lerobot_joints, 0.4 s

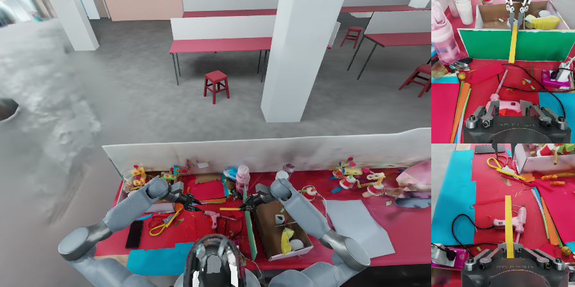R joints -9 30 -20 101 25 -31 -70, 443 -140 190, 4 62 -78, 100 -6 0, 11. L joints -25 -31 58 -101 -47 32 56, 451 81 216, 3 -63 -77, -100 -4 0, 35. Camera -71 -9 1245, 71 0 -71, -3 -100 -2
{"right_j1.pos": -8.7, "right_j2.pos": 29.5, "right_j3.pos": -20.1, "right_j4.pos": 101.0, "right_j5.pos": 25.4, "right_j6.pos": -31.3, "right_j7.pos": -70.1, "right_grip.pos": 11, "left_j1.pos": -24.7, "left_j2.pos": -30.7, "left_j3.pos": 57.6, "left_j4.pos": -101.3, "left_j5.pos": -46.6, "left_j6.pos": 31.6, "left_j7.pos": 56.0, "left_grip.pos": 34}

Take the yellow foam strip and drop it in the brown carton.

{"right_j1.pos": -2.5, "right_j2.pos": 27.2, "right_j3.pos": -21.4, "right_j4.pos": 85.6, "right_j5.pos": 20.7, "right_j6.pos": -22.1, "right_j7.pos": -81.0, "right_grip.pos": 0, "left_j1.pos": -23.6, "left_j2.pos": -17.8, "left_j3.pos": 58.2, "left_j4.pos": -100.2, "left_j5.pos": -46.9, "left_j6.pos": 29.7, "left_j7.pos": 55.8, "left_grip.pos": 50}
